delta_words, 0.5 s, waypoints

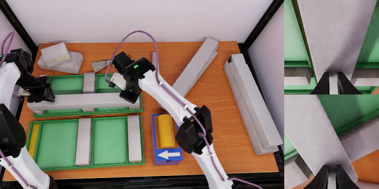R -33 757 393, -13 98 14, 43 -7 90, 9. L -357 756 376, 26 97 0, -6 1 100, 9. Camera 870, 2 88 47, 100 -2 0

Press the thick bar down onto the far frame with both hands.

R right 1 up 8 near 1 tipaway 1 close 1 L right 1 down 12 near 3 tipnear 2 close 1
